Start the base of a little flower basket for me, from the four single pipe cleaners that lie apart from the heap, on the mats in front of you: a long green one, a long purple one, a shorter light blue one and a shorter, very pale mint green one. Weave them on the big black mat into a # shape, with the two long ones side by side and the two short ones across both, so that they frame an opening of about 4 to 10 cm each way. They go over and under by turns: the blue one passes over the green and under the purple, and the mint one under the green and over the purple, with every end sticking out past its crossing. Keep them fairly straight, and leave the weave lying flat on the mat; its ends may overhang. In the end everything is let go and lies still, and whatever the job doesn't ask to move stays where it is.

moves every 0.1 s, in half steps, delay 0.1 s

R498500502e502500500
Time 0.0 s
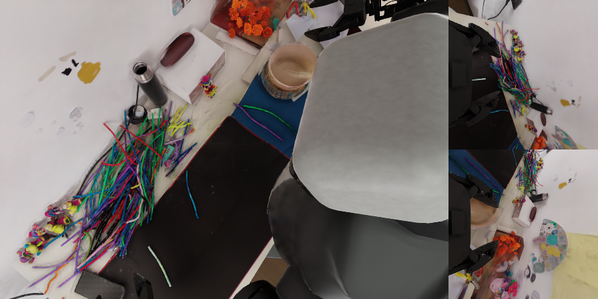C579 R554658385420557517519498598093e625642295 L429659202454558568584502554093e540642168

R491500502502498500500e503498503
R481500504504498499500e509494506
R470502504507496497500e512492509
R461502501510494500500e516488512
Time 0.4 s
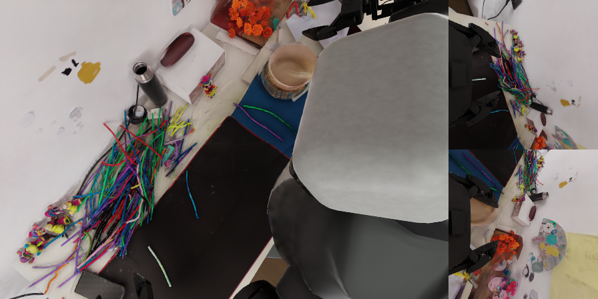C579 R552658386420557518519496598093e626641296 L429659202454558568584502554093e540642168

R452502502512492501500e520486513
R445506498510492500500e522484519
R436506494510492500500e524482522
R430508484510492502500e526478522
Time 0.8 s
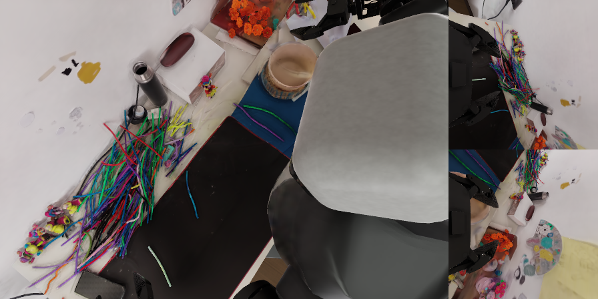C579 R542659388419555520516487598093e630638299 L429659202454558568584502554093e540642168

R425508477509492504500e528476523
R424512466507492506500e527474525
R423514458506492508500e529470527
R428520449503494507500e529468527
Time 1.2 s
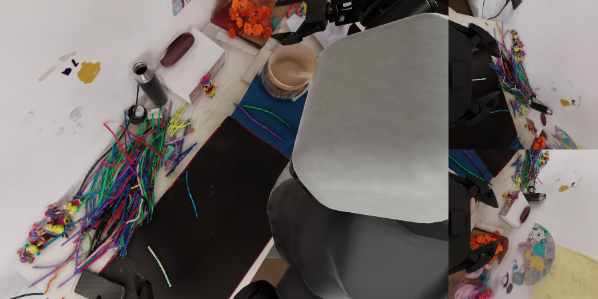C579 R526659384416550521513480597093e635633304 L429659202454558568584502554093e540642168

R432524439498496508500e526468529
R438526431496498509500e524466528
R449534425492502506500e524464530
R462540422489504504500e522464532
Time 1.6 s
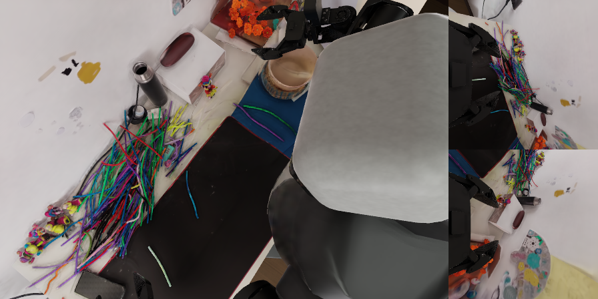C579 R513663374413544522515481597093e640627310 L429659202454558568584502554093e540642168

R473542418485506503500e520464531
R488548419482508500500e518464531
R502554418480512498500e516464530
R516560422480514496500e514464530
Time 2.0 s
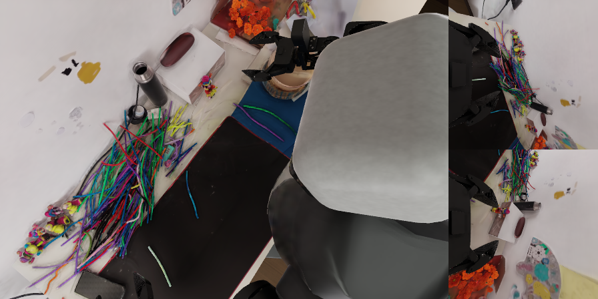C579 R508671360414544525523490597093e644620317 L429659202454558568584502554093e540642168

R531564419479516491500e512464529
R546568424479518485500e510466529
R556566425477518483500e508468528
R565564431480518481500e506468528
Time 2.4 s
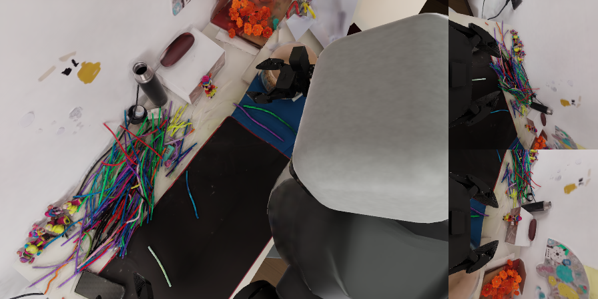C579 R515683347421554530537501593093e646613323 L429659202454558568584502554093e540642168

R574562435483518478500e504470526
R580558438483516476500e503474523
R581550442485516476500e501476523
R581544449489514477500e499478520
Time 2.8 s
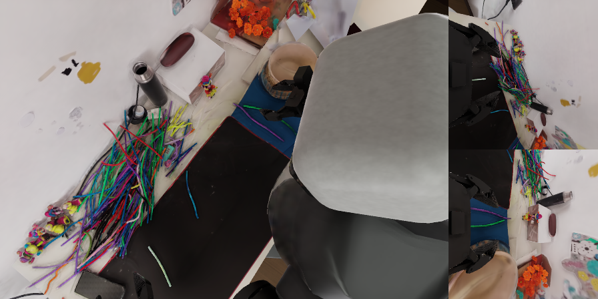C579 R533697335438570534552504585093e647607328 L429659202454558568584502554093e540642168

R574536453490512479500e500480516
R567528460490510481500e499484514
R555520467491508484500e499486512
R542514477494506488500e500490508
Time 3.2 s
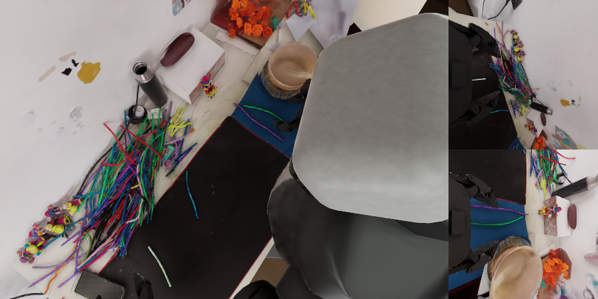C579 R545702328450579535558502581093e647604331 L429659202454558568584502554093e540642168

R524508485497502493500e499494506
R512504492e500498502
R503502497
hold
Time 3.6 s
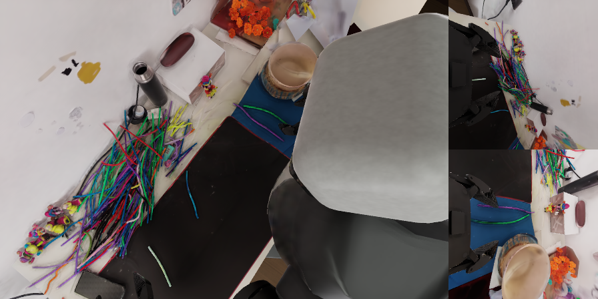C579 R549704326454582534560500580093e647603332 L429659202454558568584502554093e540642168

hold
hold
R500502498500500500460
R498506498500502500460
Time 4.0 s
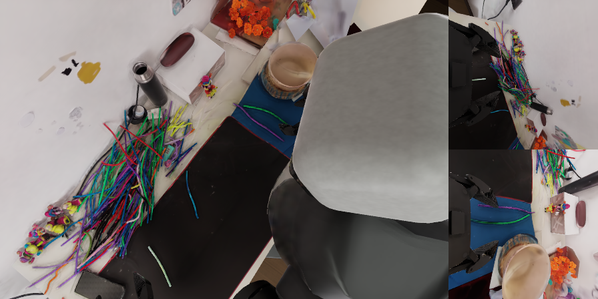C579 R550704326454582534560500580090e647603332 L429659202454558568584502554093e540642168

R500508500500502500460
R500508500500500500460
R500508500500500500470
R500508500500502502480
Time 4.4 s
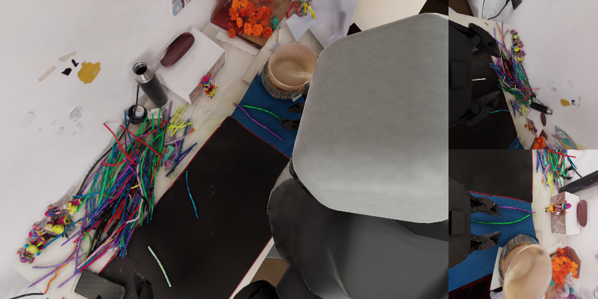C579 R549705325454582534560500580039e647604331 L429659202454558568584502554093e540642168

R500510500500502500492
R500510500
R498508500
R500508500
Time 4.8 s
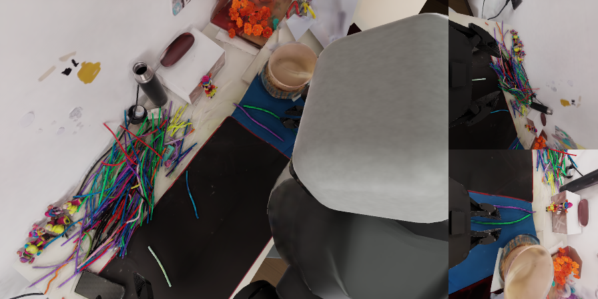C579 R549707325454582535561501579025e647605330 L429659202454558568584502554093e540642168

R500508500
R500508500
R500508498
R500508498
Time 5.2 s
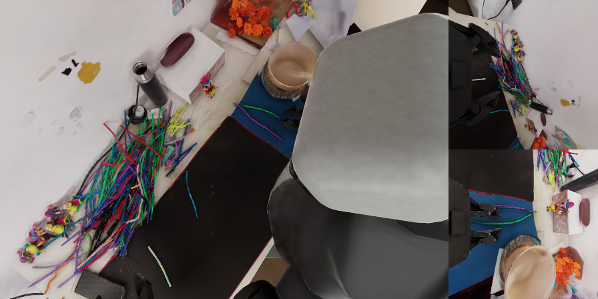C579 R549708325454582535561501579025e647607329 L429659202454558568584502554093e540642168

R500508498
R500508500500502500500
R500508500
R500510500
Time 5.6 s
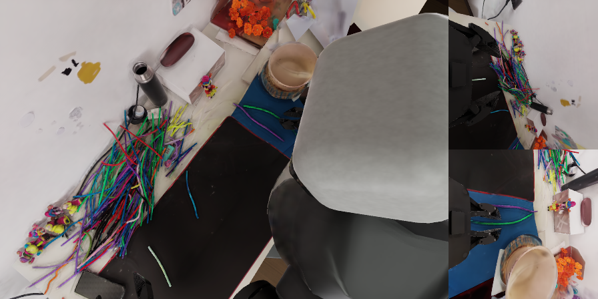C579 R549710325455582535562501579025e647608328 L429659202454558568584502554093e540642168

R500510500
R500508500
R500508498
R500508498500502500500
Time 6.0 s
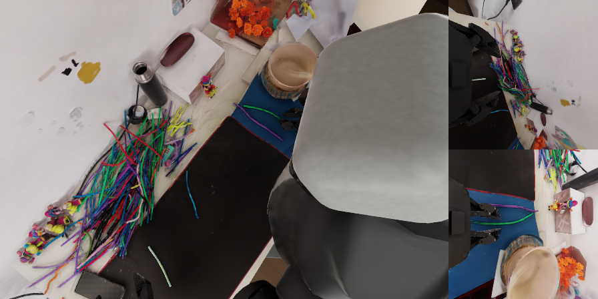C579 R549711325455582535562501579025e647609327 L429659202454558568584502554093e540642168

R500510498
R498508500
R500506500
R500506500
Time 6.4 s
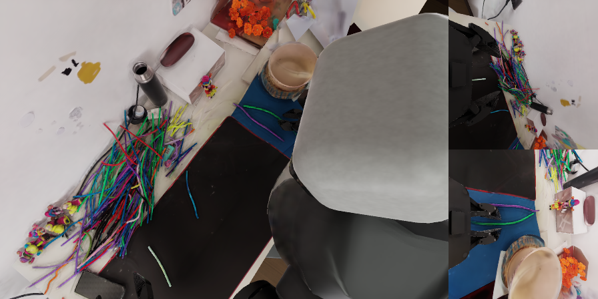C579 R549713325455582535563501578025e646610325 L429659202454558568584502554093e540642168

R500506500
R500506500
R500508500
R500506500
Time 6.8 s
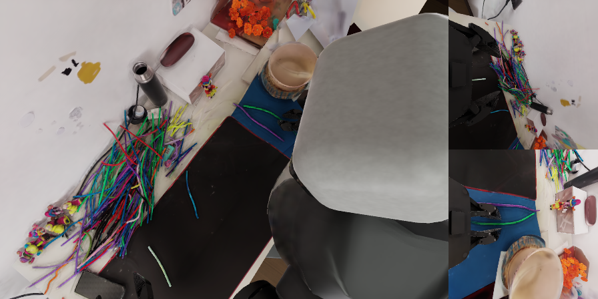C579 R549714325455582535562501578025e646611325 L429659202454558568584502554093e540642168

R498504500
R498506500
R500506500
R502506500
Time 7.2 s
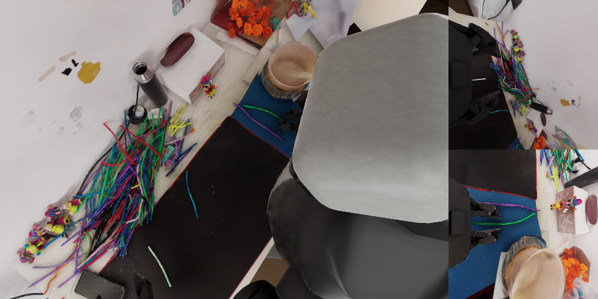C579 R549715325455582535562501578025e646612324 L429659202454558568584502554093e540642168

R500500500
hold
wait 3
R500500500500500500475
R500500500500500500475
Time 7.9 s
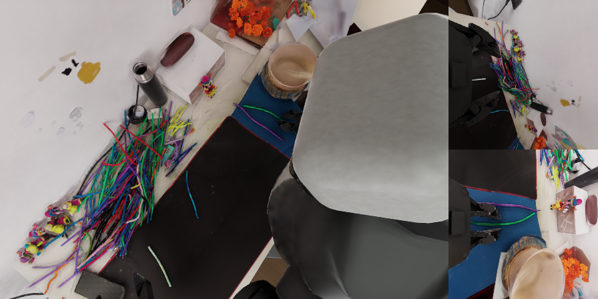C579 R549715325455582535563501578021e646612324 L429659202454558568584502554093e540642168

R500500500500500500484
hold
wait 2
R500474500
R500448500
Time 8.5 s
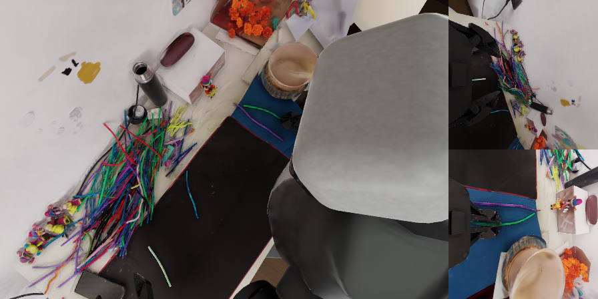C579 R549713325455582535563501578005e646611325 L429659202454558568584502554093e540642168

R483426492
R469414481
R473444486
R489482495
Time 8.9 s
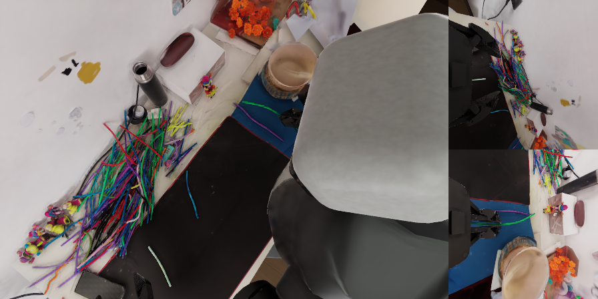C579 R545701323455582535563500578005e646607329 L429659202454558568584502554093e540642168

hold
hold
R496502501500498500497e500502500
R481506494500492502497e494514499
R461512483499484504497e489530495
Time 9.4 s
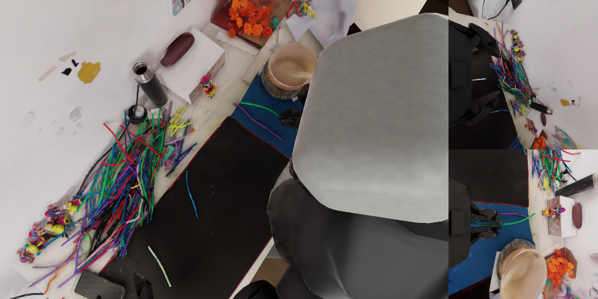C579 R543700322454582534560501580005e645609329 L429659202454558568584502554093e540642168

R445518471499478504497e479548493
R430520466499474506497e470560495
R415520458499468506497e460568497
R410520455499464504497e449574499
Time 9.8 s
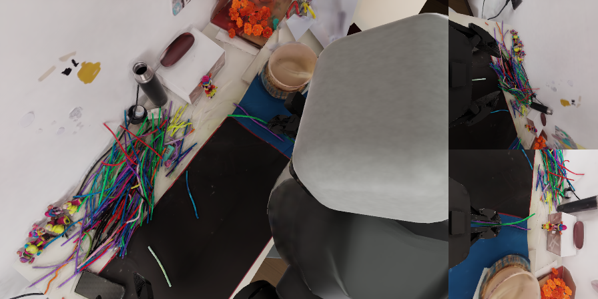C579 R533704315447582524545503589005e641617328 L429659202454558568584502554093e540642168

R406514452499462506497e439574505
R408510453501460504497e432568509
R416508454503460503497e426564512
R421502462503462503497e423554515
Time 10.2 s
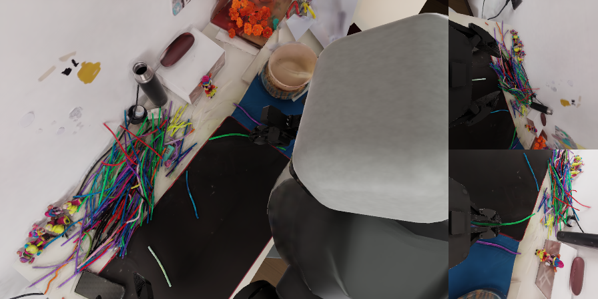C579 R515709303442581505514504599005e627632330 L429659202454558568584502554093e540642168

R435502469504466499497e427544516
R448498478504472499497e435534514
R461496483504480501497e450524511
R476498490502488500497e470514507
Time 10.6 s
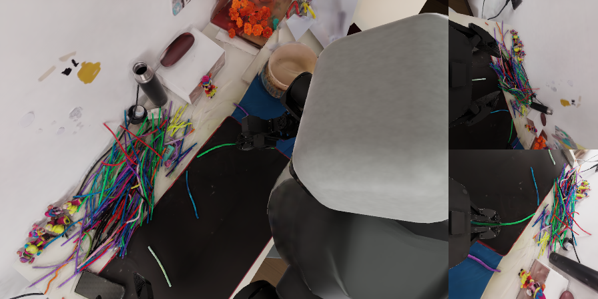C579 R505709298443582496493501600005e616640332 L429659202454558568584502554093e540642168

R489498493e485506503
R494498499
hold
hold
